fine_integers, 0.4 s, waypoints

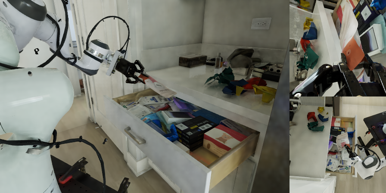R 648 58 55, 6 -90 -42, -24 40 -88, 32. Camera -122 -368 316, 81 45 -38, 48 -88 -3
64768,5760,5482,3570,-25612,16389,3236

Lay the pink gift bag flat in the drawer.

56841,5224,1805,3252,-25736,12714,0
